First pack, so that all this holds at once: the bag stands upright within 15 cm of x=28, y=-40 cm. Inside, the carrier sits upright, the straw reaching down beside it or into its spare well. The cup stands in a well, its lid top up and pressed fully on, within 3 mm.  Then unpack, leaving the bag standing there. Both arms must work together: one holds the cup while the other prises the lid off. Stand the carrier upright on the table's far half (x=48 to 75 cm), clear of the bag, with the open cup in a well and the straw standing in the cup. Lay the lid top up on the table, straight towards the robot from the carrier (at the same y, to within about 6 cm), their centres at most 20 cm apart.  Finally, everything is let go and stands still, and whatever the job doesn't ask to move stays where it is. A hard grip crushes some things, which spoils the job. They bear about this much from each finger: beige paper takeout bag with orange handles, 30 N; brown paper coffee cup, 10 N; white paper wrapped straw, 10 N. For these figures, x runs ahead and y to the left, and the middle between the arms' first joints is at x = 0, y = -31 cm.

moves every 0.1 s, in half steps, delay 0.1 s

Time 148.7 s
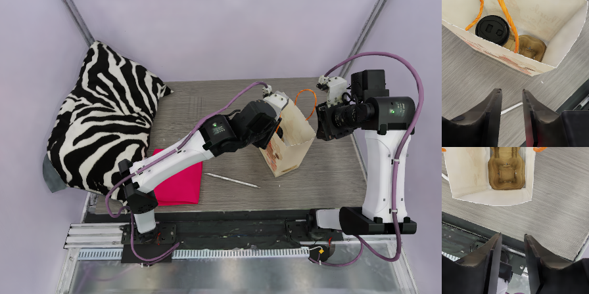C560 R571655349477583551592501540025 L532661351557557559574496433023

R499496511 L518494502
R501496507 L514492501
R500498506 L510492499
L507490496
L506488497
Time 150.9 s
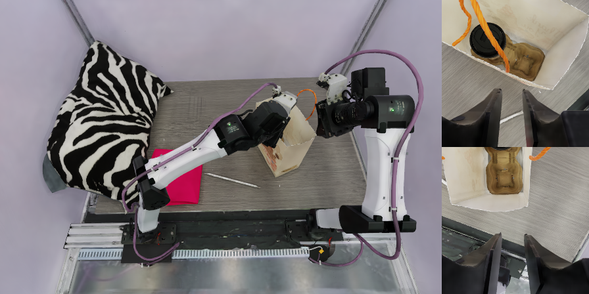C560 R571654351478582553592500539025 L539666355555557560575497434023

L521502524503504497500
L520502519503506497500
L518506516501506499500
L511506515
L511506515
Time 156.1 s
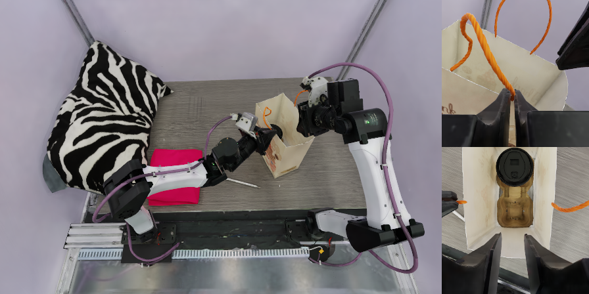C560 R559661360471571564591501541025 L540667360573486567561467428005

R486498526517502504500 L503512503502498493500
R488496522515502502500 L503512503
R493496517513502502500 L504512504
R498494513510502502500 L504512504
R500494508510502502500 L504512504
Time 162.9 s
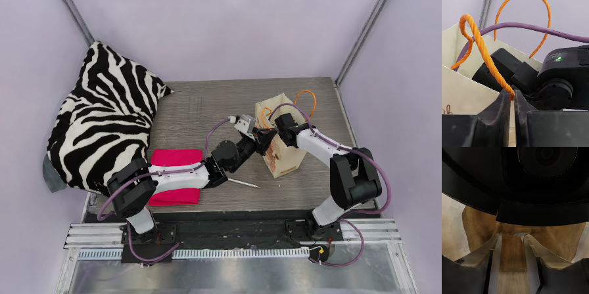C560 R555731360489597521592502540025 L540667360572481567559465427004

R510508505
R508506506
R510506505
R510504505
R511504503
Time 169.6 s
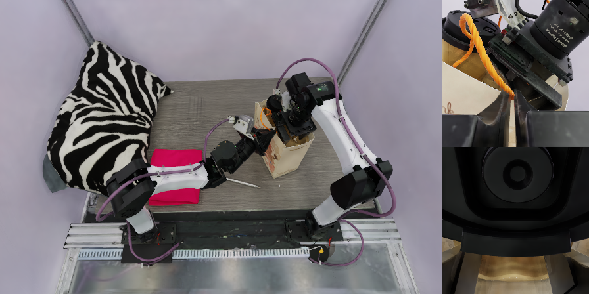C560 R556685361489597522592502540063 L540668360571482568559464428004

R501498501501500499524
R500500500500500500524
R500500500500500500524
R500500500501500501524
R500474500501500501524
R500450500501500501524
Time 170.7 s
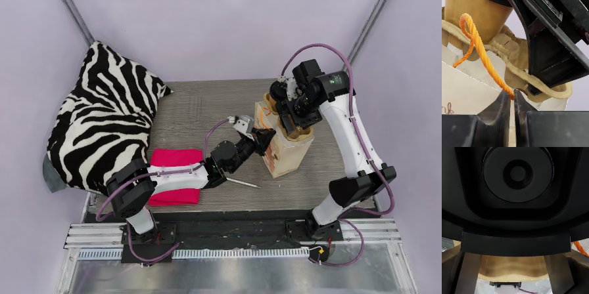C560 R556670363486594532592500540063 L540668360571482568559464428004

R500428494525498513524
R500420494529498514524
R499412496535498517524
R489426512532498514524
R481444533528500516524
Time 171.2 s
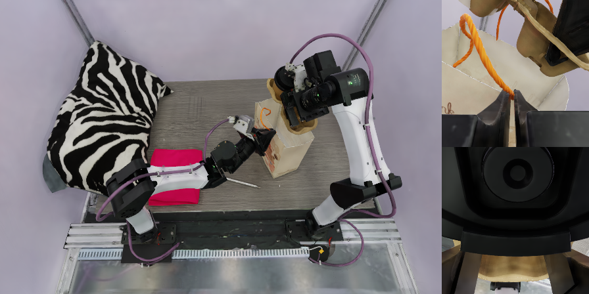C560 R555657363481586547592499540063 L540668360571482568559464428004

R472468558521500511524
R465484578517500509524
R457494596517500509524
R455496600517502509524
R454492598518502511524
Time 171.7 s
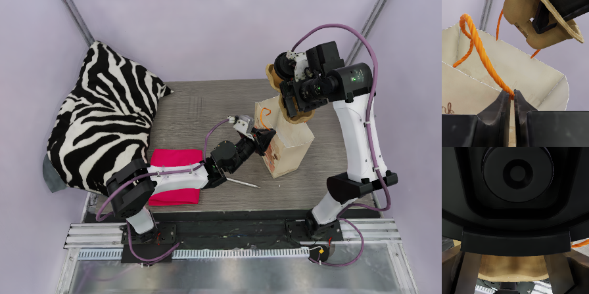C560 R552652371478581554592499539063 L540668360571482568559464428004

R457482598521502511524
R458482600522502510524
R460484598521502508524
R461490597522502510524 L506498500497500511500
R463490593522502510524 L510498502493500519500
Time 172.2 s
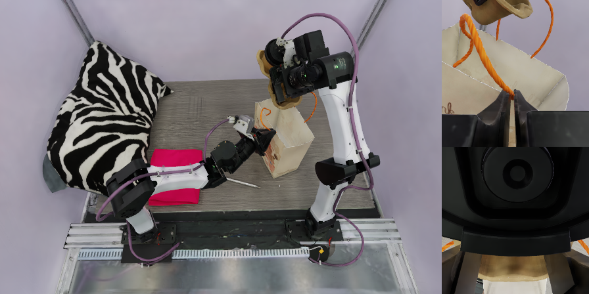C560 R545652386476577559592499539063 L539668360571482568559464428004

R470492583522502510524 L512498505490500525500
R472486576524502508524 L512500505489500526500
R475484568524500508524 L510500502490500525500
R477484561521500508524 L506502500490500522500
R479488557518500508524 L504502499493500519500
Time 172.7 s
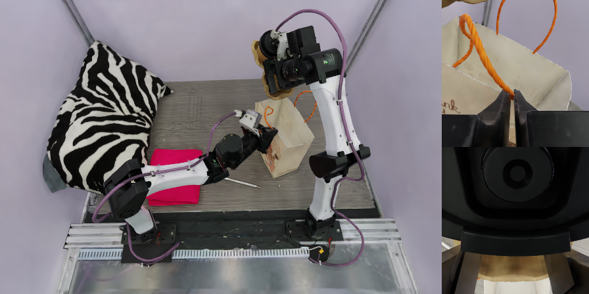C560 R542652396474572565592499538063 L541667360573494568563469429004

R480494553517500507524 L503502500493500517500
R482492551514500506524 L503502500494500514500
R483490547515500508524 L503502500494500514500
R484490542514500506524 L504502499495500512500
R487494533511500506524 L506502500492500518500
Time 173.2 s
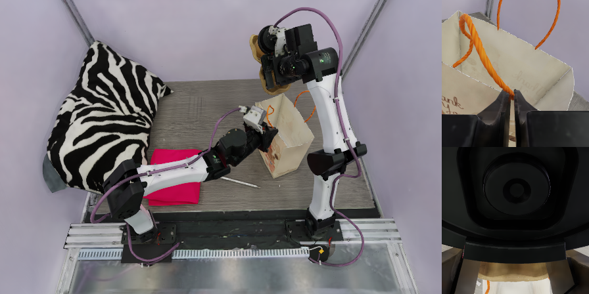C560 R540652401473568568593499538063 L542667361574502568565472430004

R489494529510500505524 L508502500490500525500
R490496525508500503524 L507502502490500522520
R490498525507500505524 L507502502494500514520
R490498525507500505524 L504496502497498503516
R492498524507500505524 L504486507
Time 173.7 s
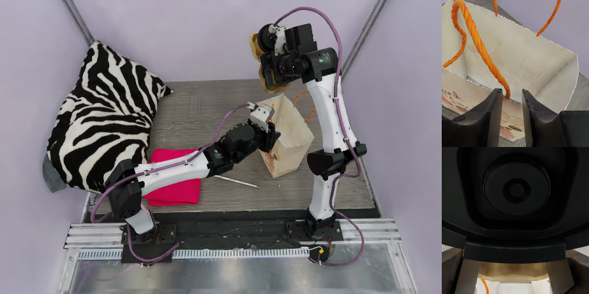C560 R539651402472567569593499538063 L542669360574515566567478429022

R490500522506500503524 L502486509497496494500
R493502517504500502524 L502486509497496494500
R495502510501500501524 L502486509497496494500
R498500504501500501524 L502486509497496494500
R500498500500500500524 L502486509497494494500
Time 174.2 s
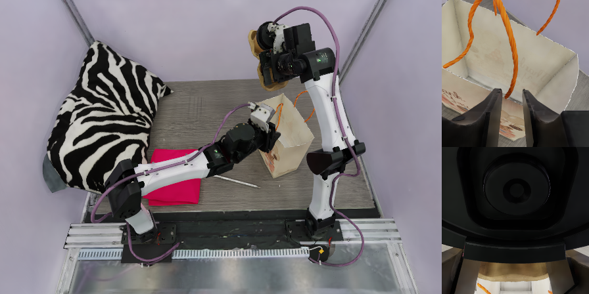C560 R538651405472564571593499538063 L542670359574515565567479429023

R500500497500500500524 L502486509497494494500
R502498496500500500524 L502486509496494493500
R502498496500500500524 L502486509498494491500
R502496496500500500524 L502486509498494491500
R502494496500500500524 L502486509498494491500
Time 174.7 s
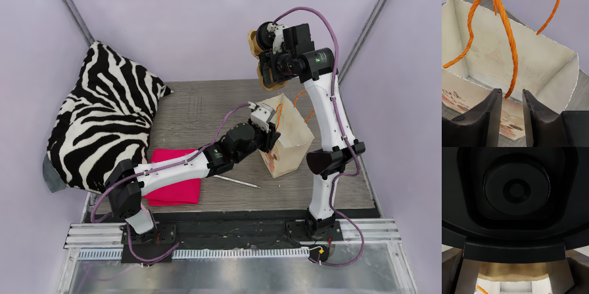C560 R538651405472564571593499538063 L542670359574516565567479429023

R502496496500500500524 L502486509498494491500
R502496496500500500524 L502486509498494491500
R502496496500500500524 L502486509498494491500
R502496496500500500524 L502486509498494491500
R502496496500500500524 L502486509498494491500
R502496496500500500524 L502486509498494491500
R502500496500500500524 L502486509498494491500
R502502496499500499524 L502486509498494491500
R500502497499500499524 L502486509498494491500
R500502497500500500524 L502486509498494491500
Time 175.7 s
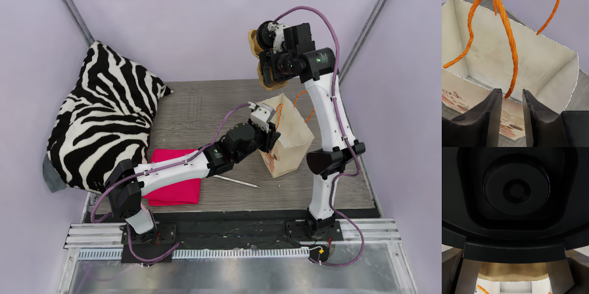C560 R538651405472564571593499538063 L542670359574516565567479429023

R500500497500498500524 L502486509498494491500
R500500500500498500524 L502486509498494491500
R500494500503500500524 L502486509498494491500
R500494500503500500524 L502486509498494491500
R500494500503500500524 L502486509498494491500
R500494500503500500524 L492484497498494491500
R500494500503500500524 L481482488498494491500
R500494500503500500524 L459478467498494491500
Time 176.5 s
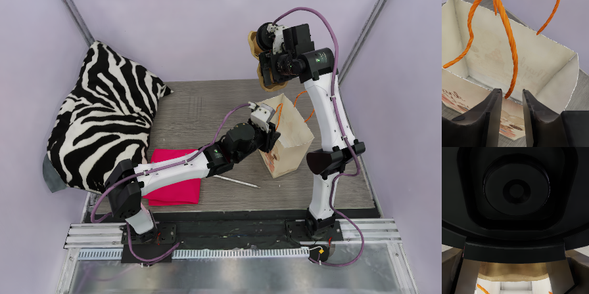C560 R538652405472565570593499538063 L542670359574516565567479429023

R500492500503500500524 L440474452498494491500
R499492501503500500524 L435468443498494491500
R499494501503500500524 L439474471499500490540
R499494501501500501524 L450478505502504485540
R499494501501500501524 L456480532505508482540
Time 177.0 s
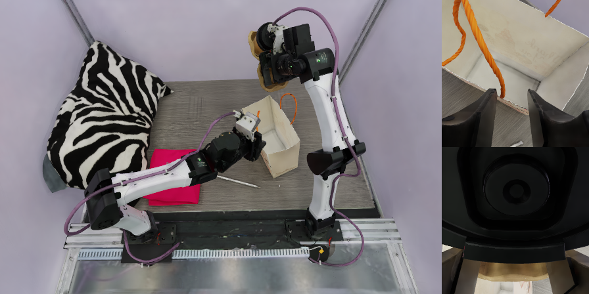C560 R538652405472565571593499538063 L528673353570523567571484432048

R500496500501500501524 L455466554508506476526
R500498500500500500524 L455454557513508475521
R500498500500500500524 L468422551520514466510
R500498500500500500524 L479386551528516456500
R500502500500500500524 L502356538532516449500
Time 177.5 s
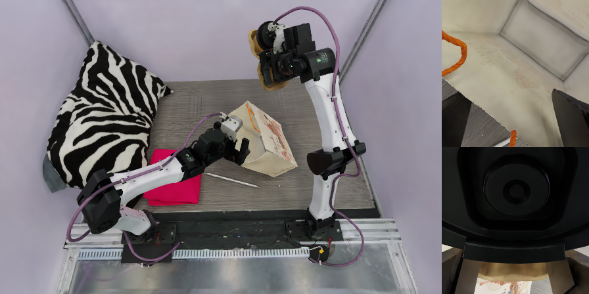C560 R538650405472564572593499538063 L511694362565541564574487433087

R500508500497500500524 L526332525537512445500
R500510500496500498524 L543318515540512443500
R500510500497500500524 L549318510540510443500
R500510500497500500524 L546320512540506443500
R500510500497500500524 L543324515540504445500
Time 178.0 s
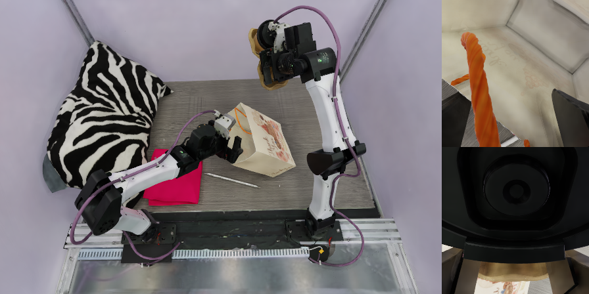C560 R538650405471564572593499538063 L507696364567542561571486431087

R500506500499500499524 L540330518538502447500
R500500500500500500524 L537352517534502454500
R500500500500500500524 L512390540529502463500
R500498500500500500524 L489424556526504472500
R478512512501504499524 L461456570524504479500
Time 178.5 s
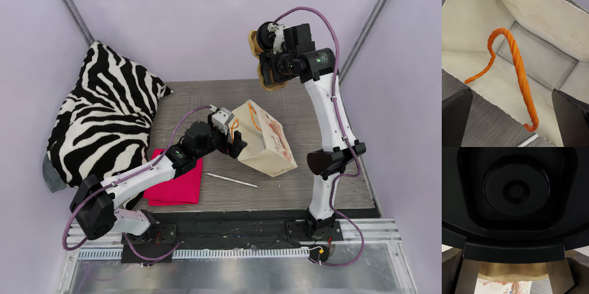C560 R538651405472565571593499538063 L510683365574527562566482427087

R455526522504508496524 L444478578522504486500
R437536532507510496524 L444496569522508488500
R433550536504512496524 L447512561522512494500
R441550539503514497524 L449522563521512497500
R450552543501516499524 L450524561521512500500
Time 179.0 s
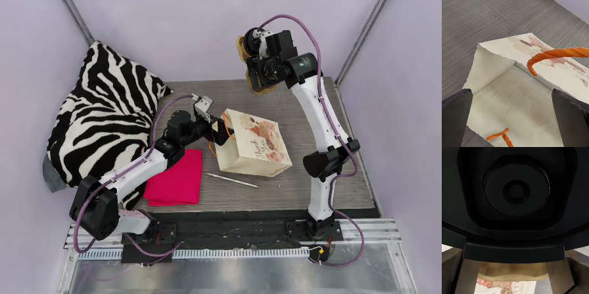C560 R528656406473565571593497538063 L498681377576520562565481427087

R448572541497514497524 L447524564521512500500
R444590534493512495524 L446522562521514500500
R446592527490510495524 L446522562523514501500
R446590524494510497524 L443522562524512500500
R448588523496512498524 L444516564525514501500
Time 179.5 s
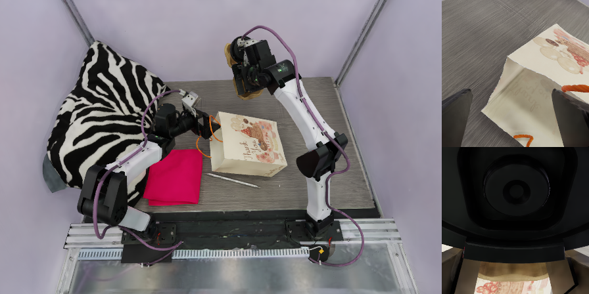C560 R518666408476566571594497535063 L486689388578520560563482424087

R451590517496512498524 L446508565527512500500
R448582514499514501524 L441504569530512500500
R445582517501514501524 L441498572531512502500
R448586517500516500524 L441496572532512503500
R447588513499518501524 L440498571532512503500
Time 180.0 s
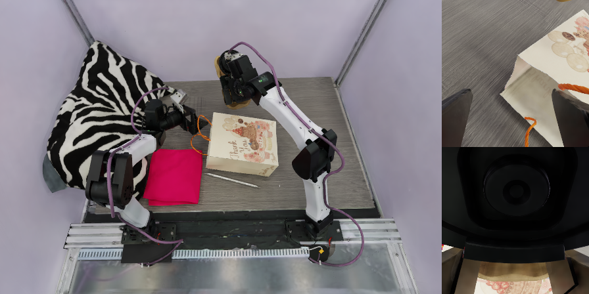C560 R508679408478568570595498532063 L474696398580520557560483422087

R447592513499520501524 L438504569530514503500
R451592509499522501524 L438510569530512503500
R450592507499524501524 L436514569528512504500
R450594507497526500524 L433516569527512506500
R453592508496528501524 L434516565527512506500
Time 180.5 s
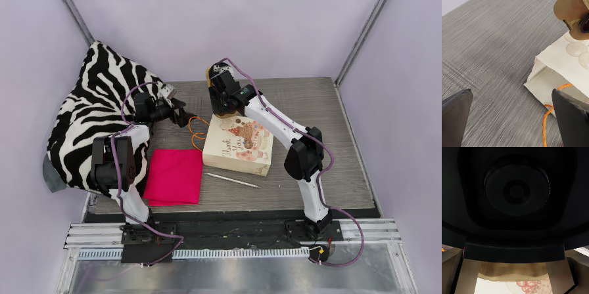C560 R497692406482569570597500525063 L462700410582516554556488418087

R456598505490528498524 L454510547524510505500
R459594505490528498524 L473510524518506505500
R463578507490528498524 L491506508514506504500
R477590499482522492524 L495502507514504504500
R489610491471514489524 L497502508513502502500
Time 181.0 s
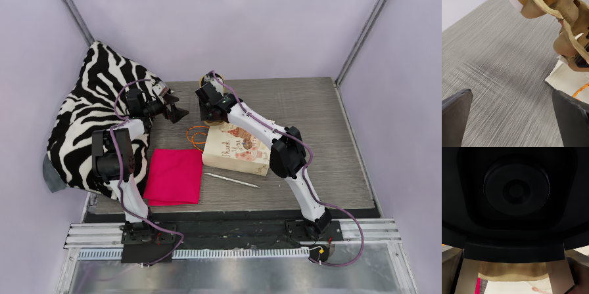C560 R486705407487570570599504514063 L455701416584514553554493416087

R502628485464510481524 L495504510513502502500
R513646475460506480508 L495504510511502503500
R520646468459502478508 L494504508510500502500
R529646460459502475508 L495500507506500500500
R532646455457500474508 L497496506
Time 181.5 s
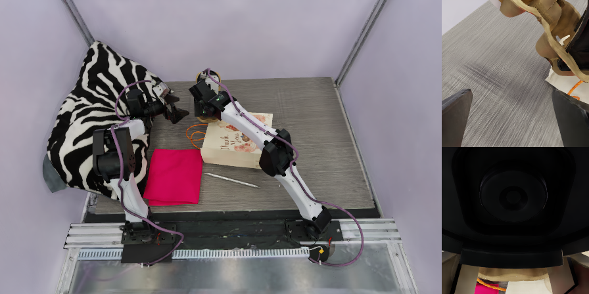C560 R481705411488569572599508509063 L455702417585513552552497415087

R529646452459498475508
R531646453460498474508
R531648453460498474508
R532646452457498474508
R532648452457498474508
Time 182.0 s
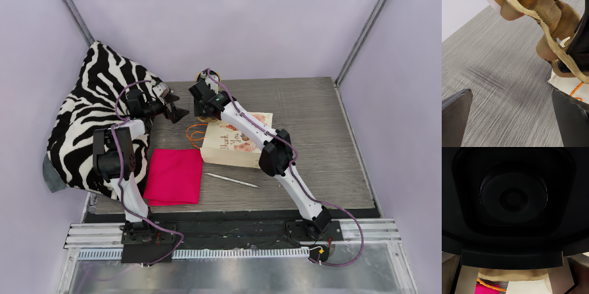C560 R481705411488569572599509509063 L455702417585512552552499415087

R532648452457498474508
R531646451457498474508
R531648451457498474508
R531646451457498474508
R531646451459498472508
R500500500500500500508 L500500500500500500500
R500500500500500500508
R503506500499500499508
R504508499499500499508
R504508499497500497508
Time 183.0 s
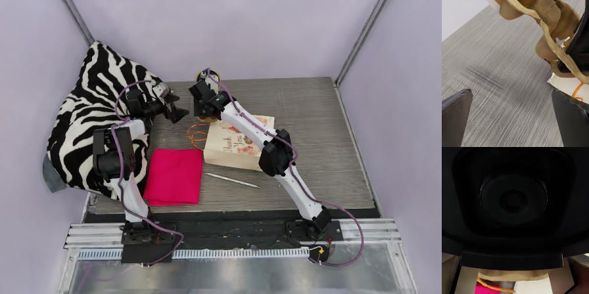C560 R480705412487568572599509509063 L455702417585512552552499415087

R504508499497500497508
R506508497496500498508
R506508497496500498508
R506508497497500497508
R504508496497500497508
R504508496497500497508
R504508496496500498508
R506508497497500497508
R503508497497500497508
R502508496497500497508
R502496496499500499524
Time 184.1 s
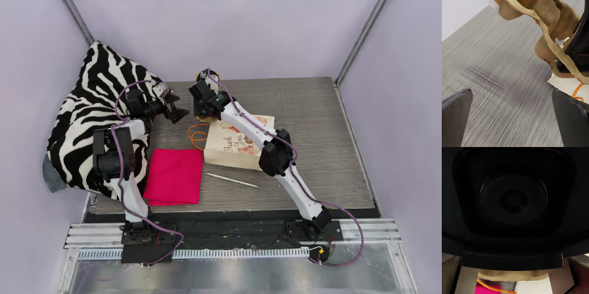C560 R480705412487568572599510509063 L455702417585512552552499415087

R504486499501500501524
R506462500506502503524 L490494474486498491494
R506440500510502508524 L480488448473496482494
R521422497513498499524 L474484424462494473488
R538404498516496494524 L471474405455494468488
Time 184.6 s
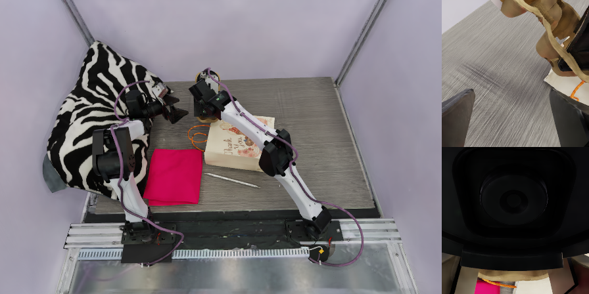C560 R480704411487570571599509509063 L454703415585512552553490416080

R557392500518494490524 L482464403458496465488
R568390501519492485524 L492462405458496465488
R578394505518492484524 L502474407457498464488
R582400510516492482524 L506484408454496464488
R562422512515494487524 L512488411454496464488
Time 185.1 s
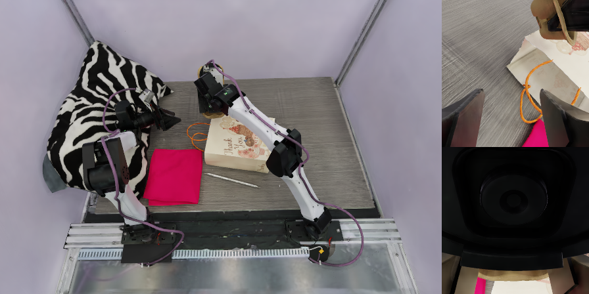C560 R488692408487568572599503515063 L450699399584510553552458426059

R541446509512496492524 L516492413454496464488
R522462507510498496524 L518490416457496464491
R512470505509500498524 L520492417457494464500
R510468508510500499524 L521494422456494467500
R508466509511500501524 L524496428456494467500
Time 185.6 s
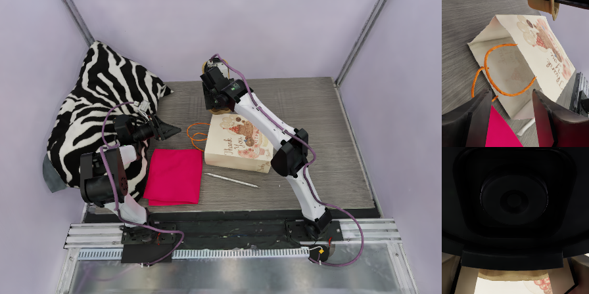C560 R493688409488568573598498518063 L453700384584508553542428445044

R508466509510500502524 L527500440458492465500
R505468509510502502524 L531510448456492467500
R504472510508504503524 L537518461455490465500
R502484511508504503524 L544522471456490467500
R499488511506502503524 L546526483458490468500
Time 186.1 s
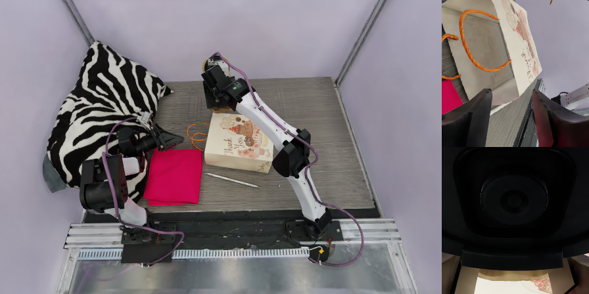C560 R494685409488566574598496518063 L458701373584507554527409470044

R498492510506502503524 L540530491462488473500
R498496504501502501524 L533526497467486476500
R499500501500500500524 L521512500482488484500
R499500499500500500524 L516508499485488486500
R499504499497500500524 L514506498489490488500
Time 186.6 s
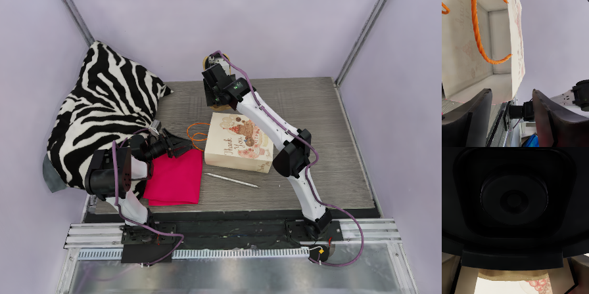C560 R494683410488564576598497517063 L465706372584507554513401492044

R499506499497500500524 L516510497488490489500
R499506499497500500524 L519516494488492489500
R499514496496500498524 L516516494486492491500
R500516494496500498524 L516514494488492489500
R502516496496500498524 L513510494489492491500
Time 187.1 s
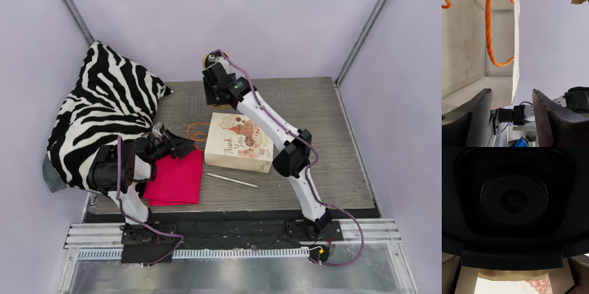C560 R494681410488563577599498517063 L468708372583506555507400500044

R500516494496500498524 L509506495495492494500
R502516496496500498524 L503502494497494497500
R500514497497500497524 L500500494501494499500
R500508497499500499524 L500502494
R499502499500500500524 L502504493
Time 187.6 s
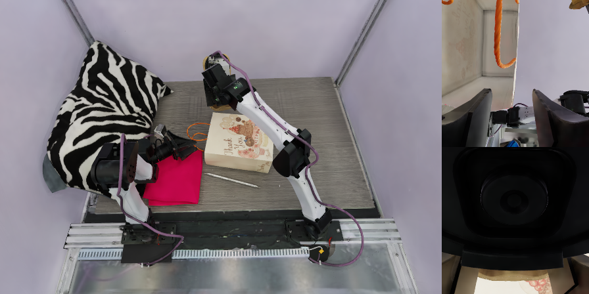C560 R495683410489564576598497517063 L469709372583506556504400504044

R499502499500500500524 L500504494
R497496500501500501524 L502502496
R497492500501500501524
R497492500501500501524
R497494500501500501524
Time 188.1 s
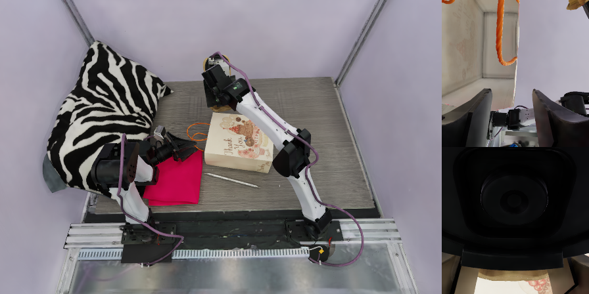C560 R495684410489565576598497517063 L469709371581505558504400504044

R497494500501500501524
R499494501501500501524
R499492501501500501524
R499494501501500501524 L525500501
R499494501501500501524 L544498501
R500496500500500500524 L550498501
R500496500500500500524 L544498506
